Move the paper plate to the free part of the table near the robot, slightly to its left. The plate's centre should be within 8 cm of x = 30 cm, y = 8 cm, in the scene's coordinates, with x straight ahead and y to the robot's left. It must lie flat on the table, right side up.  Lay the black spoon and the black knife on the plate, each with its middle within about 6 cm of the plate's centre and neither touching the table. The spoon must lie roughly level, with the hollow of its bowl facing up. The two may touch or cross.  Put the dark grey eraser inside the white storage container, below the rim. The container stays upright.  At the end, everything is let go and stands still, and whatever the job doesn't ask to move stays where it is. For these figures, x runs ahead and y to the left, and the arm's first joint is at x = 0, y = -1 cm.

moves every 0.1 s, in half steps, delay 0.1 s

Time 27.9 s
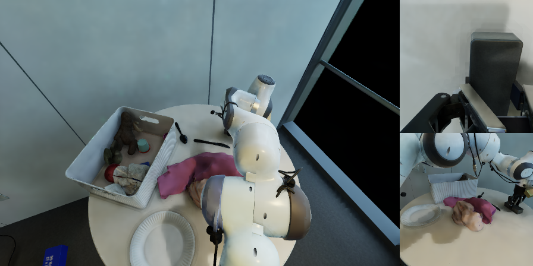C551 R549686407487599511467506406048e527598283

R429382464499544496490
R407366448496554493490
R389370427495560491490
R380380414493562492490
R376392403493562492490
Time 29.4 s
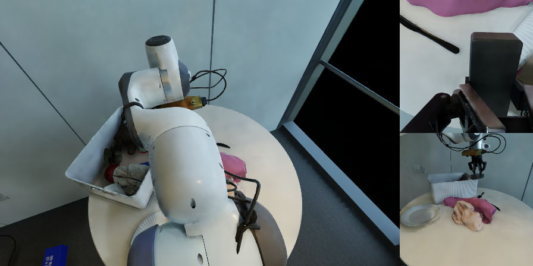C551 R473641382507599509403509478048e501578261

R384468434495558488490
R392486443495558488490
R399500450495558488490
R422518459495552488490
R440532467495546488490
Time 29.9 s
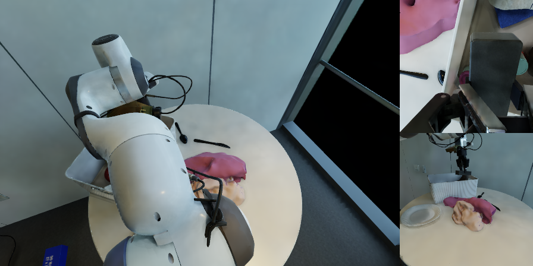C551 R447641371511599503401511510048e492581262

R469552477496536490490
R489566481498528491490
R508584485498520494490
R521598487500512497490
R528606484500508497490
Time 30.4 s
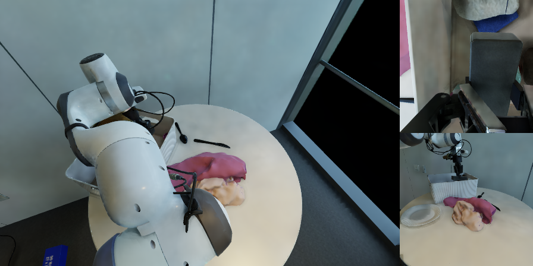C551 R441656369515599499404515524048e487586264

R531608481500506497490
R533596480500506497490
R533586480
R528566481
R527550482
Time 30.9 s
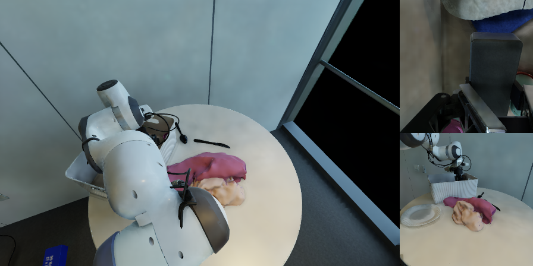C551 R443678369516599498404515525048e486587265

R522532483
R521520484
R518506484
R518496484
R518494484500504500514
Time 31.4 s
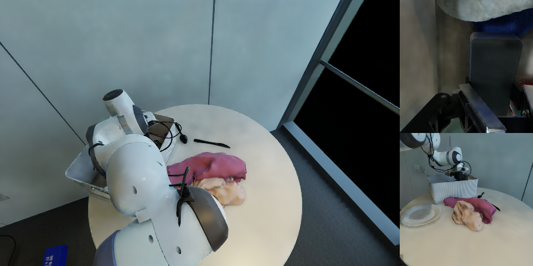C551 R444683369516599499404515525048e486588266

R518494484500504500514
R517494483500504500514
R517492483500504500509
R514490483
R510486484
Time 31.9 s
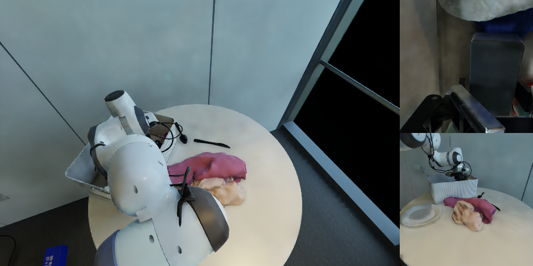C551 R446684368515599498405515526062e487587265

R506486489
R505492493
R504498499
R503502503
R501504504
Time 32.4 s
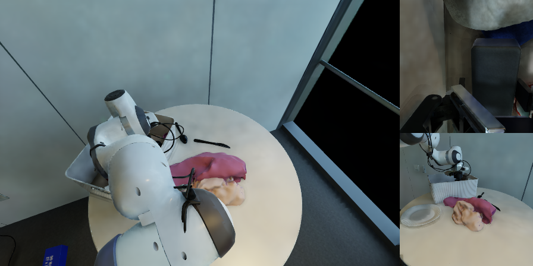C551 R447682366515599498405515527062e488585264

R500504506
R498502504
R498502504
R498502504
R498502504
R498502504
R498502504
R498502504
R498502504
R498502504
R498502504
R498500504
R498498504
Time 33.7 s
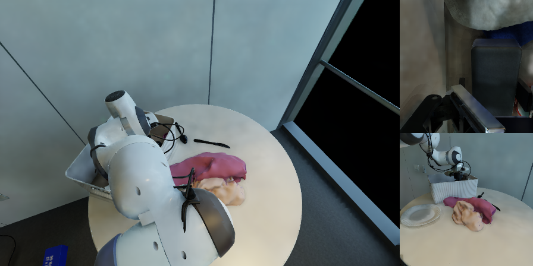C551 R447683366515599499405515527062e488585264

R498498504
hold
hold
hold
hold
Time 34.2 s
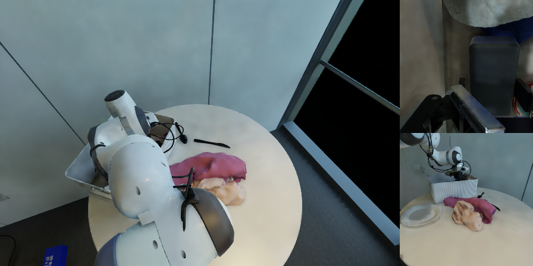C551 R446682367515599499405515527062e488585264

hold
R499482498
R497464497
R492428497
R489400494
R488372492
R485356489
R495360488502494499500
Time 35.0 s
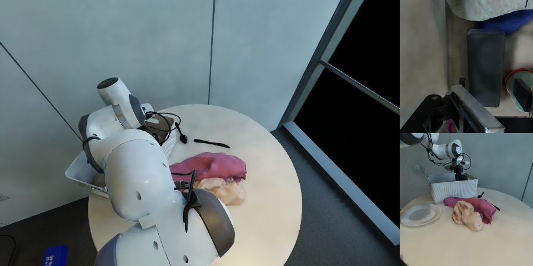C551 R444666369515599499405515527062e489584263

R504370489502488499500
R530390492504474499500
R554406495506462500500
R591416501510448502500
R617422504512438505500
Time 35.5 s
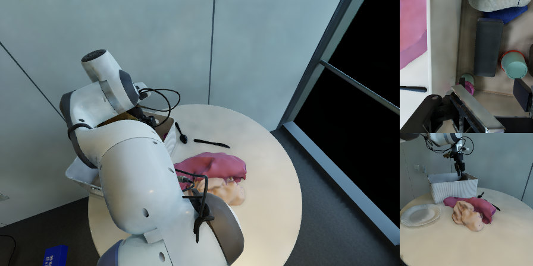C551 R449645371515599507402514514062e493580259

R637440508515430508495
R648456509518426511495
R651488515517420514500
R648516517517418517500
R624560524516414521500
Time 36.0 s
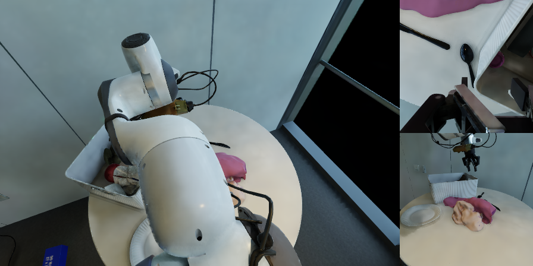C551 R476635381504597522405510471056e506572252

R607588532517414522500
R568620536515416524500
R538636538515420524500
R500640540513430521500
R476638542513438518500
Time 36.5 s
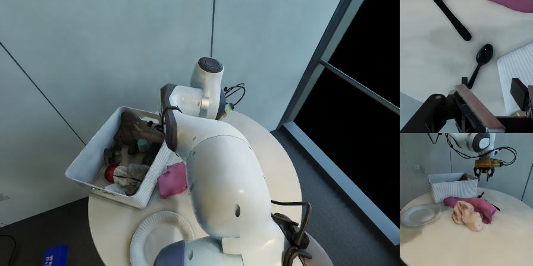C551 R492655389477594524430501428056e512573255

R455624537512448516500
R445606534510456515500
R451576532509466513500
R460554530509474511500
R476526524509484508500
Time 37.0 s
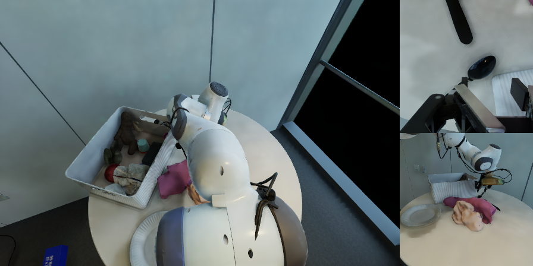C551 R484677393464592518452498412056e511580266

R486506517508490506500
R493494514507496505500
R495490510505498503500
R497492508505498503500
R497496505504498505500
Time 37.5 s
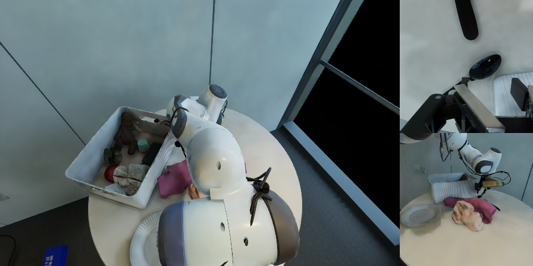C551 R482678395462591518455499411056e511582269

R498498504
hold
hold
hold
hold
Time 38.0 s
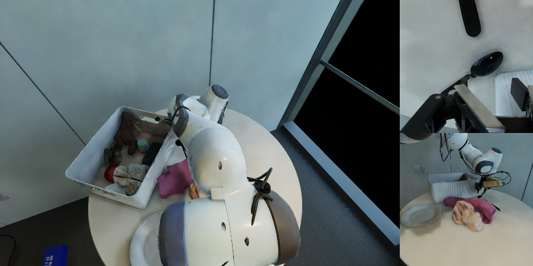C551 R482678395461590519456499410056e511582269

hold
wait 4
R497514500500494500506
R493530501500488500506
R491546502500482500505
R490556506500480500500
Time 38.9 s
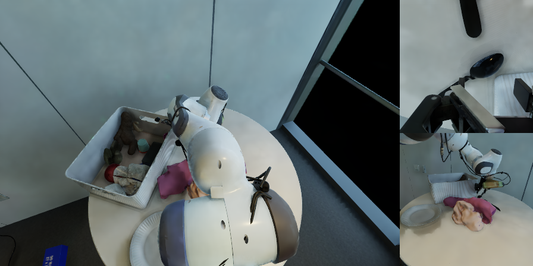C551 R481681395460590517460500408063e511583270

R492550509500484500500
R494540511500488500500
R495526512500494500500
R496516511
R496506511
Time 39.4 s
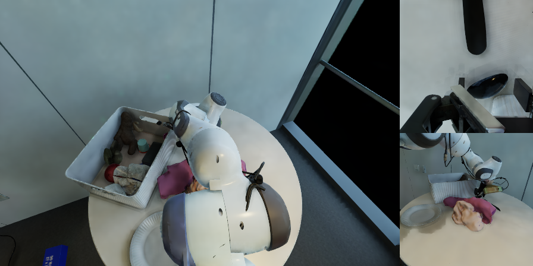C551 R481690395459590514467499406063e511586274

R498502510
R501498513
R503498519501502502500
R508498527501506502500
R512498532501510504500
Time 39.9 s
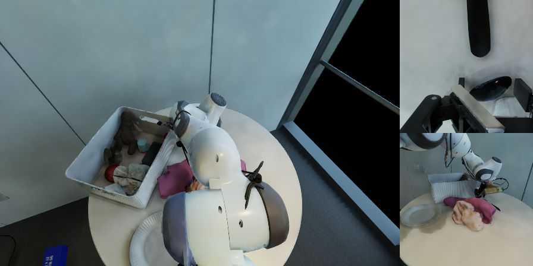C551 R481690396459590515466500406063e511587275

R514498538501512504500
R516498539501512504500
R514498541500514503500
R511498540500514503500
R511498540500514503500
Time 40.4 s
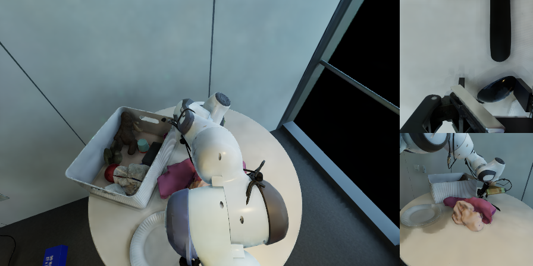C551 R485690401458589519460501408063e512589277

R511498540500516503500
R513498539500516503500
R512498538500514503500
R508498530500512503500
R503498524500510503500
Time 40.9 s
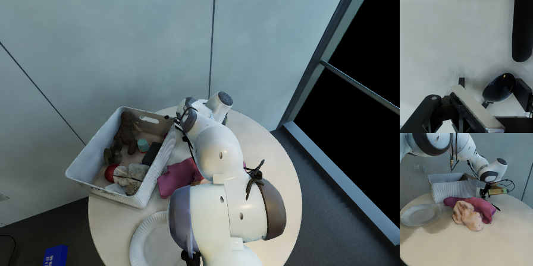C551 R488690407458588523454501411063e512592279

R490498516500508503500
R479496510500506503500
R474494507500506503500
R471494504500506503500
R479496503498506501500
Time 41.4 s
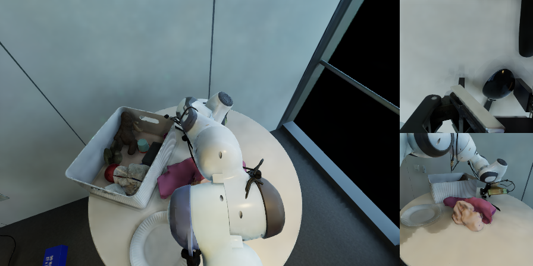C551 R485690408457587525452501412063e512592280

R486498502
R492498499
R494498500
R494498500
R494498500
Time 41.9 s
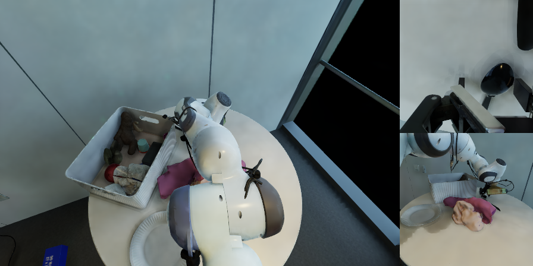C551 R484689408456587525451500413063e512592279

R496498501
hold
hold
R503500500
R504500499
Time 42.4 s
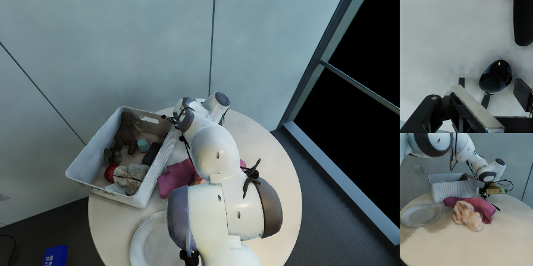C551 R483689408457587525449500414063e511592279

R503500500
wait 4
R502498496501502502500
R501498492504504505500
R501498489504508507500
R500500482504508510500
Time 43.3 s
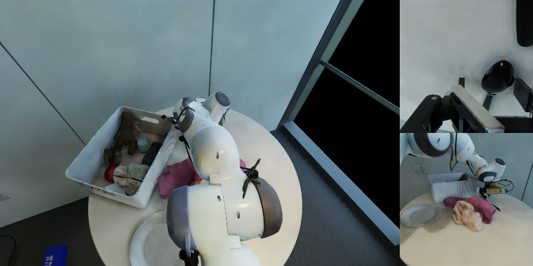C551 R484689409457586527448501415063e511592279

R497500479504506510500
R496500477504504507500
R494498478502500506500
R496498480
R496498480
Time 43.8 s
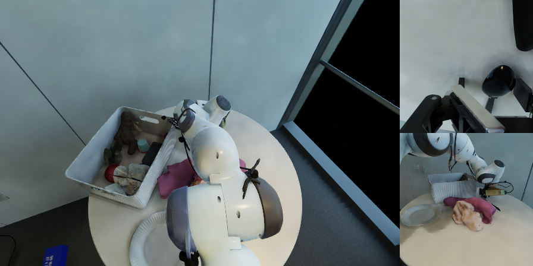C551 R484690409457585529445500417063e511592279

R497498481
R497498481
R497498481
R497498481502498506460
R498498483501498504460
R500500484500498503460
R499502487500500500460
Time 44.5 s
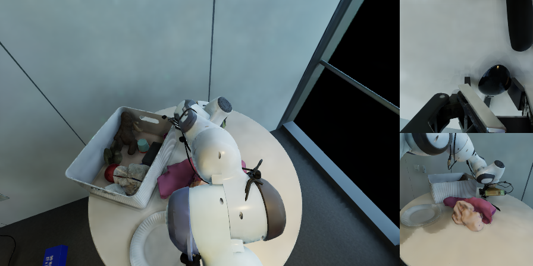C551 R484690407455584530445500416040e512590278

R499506493500500500460
R497506497500500500463
R500506500500500500463
R500506503500500500463
R500506503
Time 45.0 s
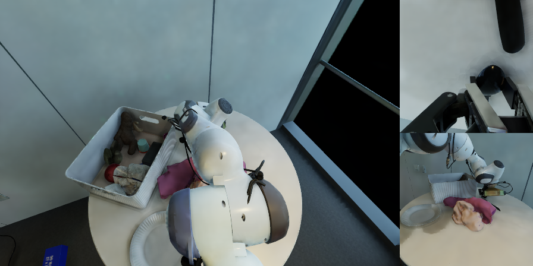C551 R484689406454584530445500416037e512588276

R500506503
R500506503
R500506503
R500506503
R500506503
R500506503
R500506503
R500506503
R500506503
R500506503
R500506503
R506492500
R510478496
R522448489495508494490
R532418482490514488490
R542378469479532476490
R544350456468546467490
R541334438457560460490
R539328426452568457490
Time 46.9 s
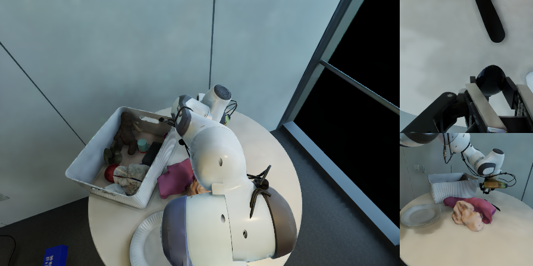C551 R490673400472593524431498427037e511583270

R540332415446574457490
R540340409442578458490
R538354401440580462490
R534364396439580463490
R525382391440576467490
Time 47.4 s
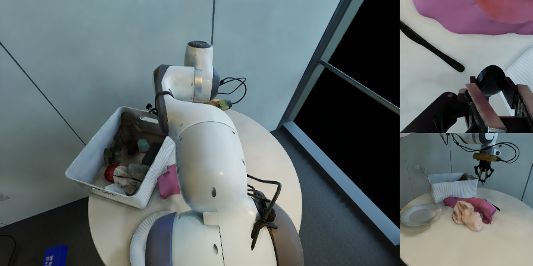C551 R494644376494599490407491466037e508579264

R516398391440572470490
R503416381439570476490
R492426372440570483490
R486438361441568490490
R481446353442568497490
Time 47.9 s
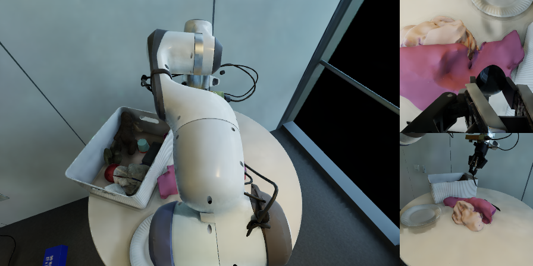C551 R493629349491587452401494509037e509580266

R474456339444568503490
R470464325444566509490
R464478312445566513490
R459490303446564517490
R451510304450562522490
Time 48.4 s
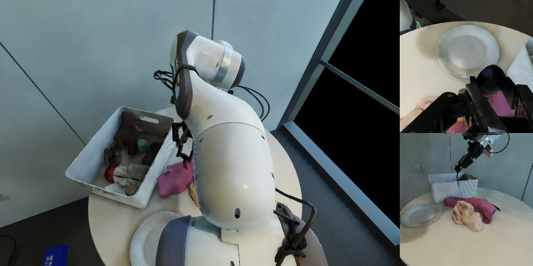C551 R487625322462565434412496546037e515573254

R446528306454562524490
R441550310456560525490
R438568313455558528490
R436588323458556531490
R436596338461554531490
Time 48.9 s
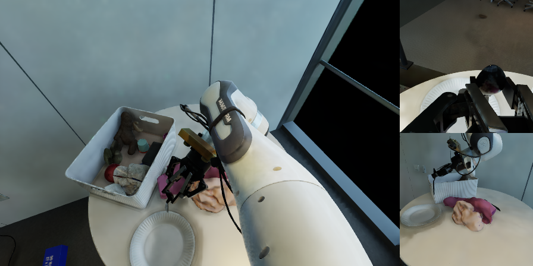C551 R476634292431538438432495573037e525564228

R440596367467552529490
R447590393474548528490
R459580425481540524490
R465570448487536522490
R482556476490528516490
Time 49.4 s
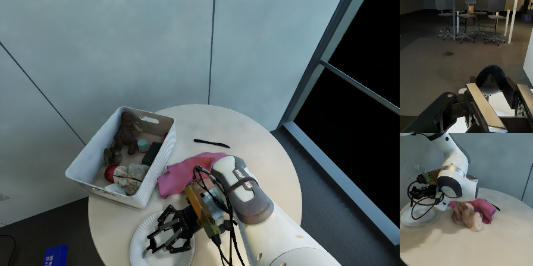C551 R464654270412513455455499589037e530564215

R496546495492520512490
R516534515495514507490
R529530530495510504490
R538528538497506500490
R544526539
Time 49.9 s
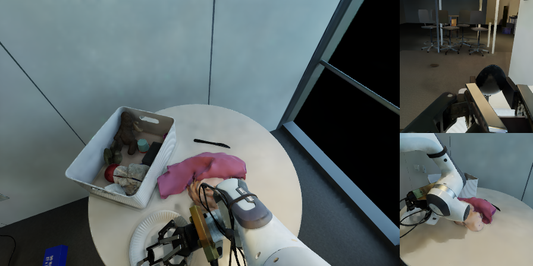C551 R464663266407507463463498593037e530564219

R550526542498500494490
R555528542499498490490
R559536541501496486490
R564542540503496482490
R563548538504496478490
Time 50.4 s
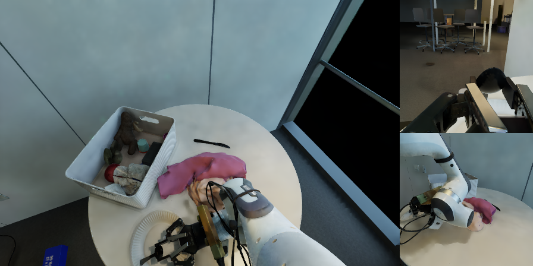C551 R469667269407509465465498594037e529564224

R564556537506496473490
R561562537508496469490
R559566534508496464490
R554568532510496462490
R549566529510496460490
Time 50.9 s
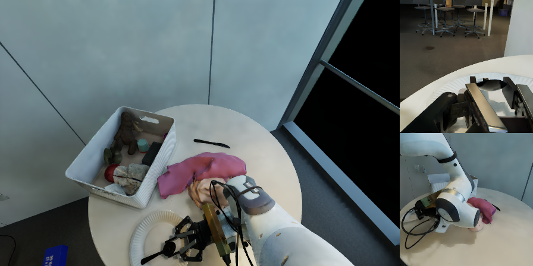C551 R476675272409522466465497594037e529564225

R541554526508496464490
R535544522507498465490
R527526519503498473490
R523514514501500480490
R519506513498500486514
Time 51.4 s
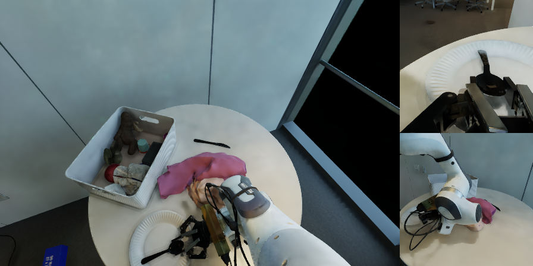C551 R479682274413536467463497593037e529564224

R519504513498500489513
R519504513498500489513
R518502511496500490508
R513494512496500493500
R509490511
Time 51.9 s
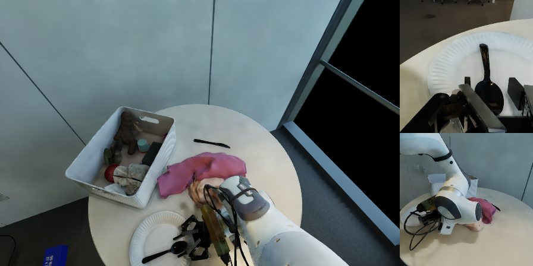C551 R481684274414540467463499593050e529564223

R506490510
R504494507
R501496502
hold
hold
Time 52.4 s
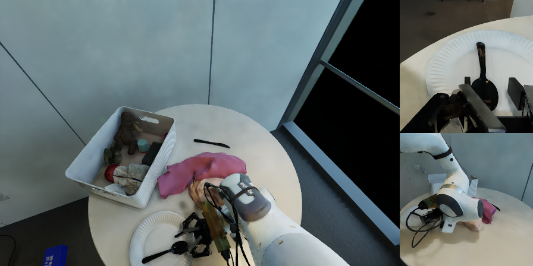C551 R482683276415541467464500593050e529564222

hold
hold
hold
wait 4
R505486503
R510470505
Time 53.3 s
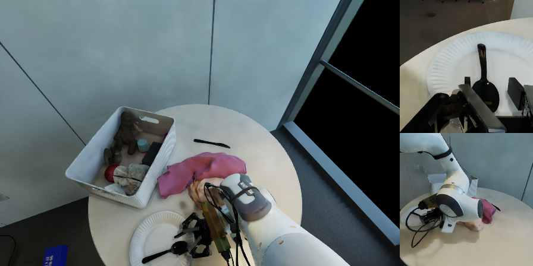C551 R482682276415540466463500593050e529564221

R515442514502502496500
R520416523505504493500
R521390543510510484500
R521372558512514477500
R521368582515518468500
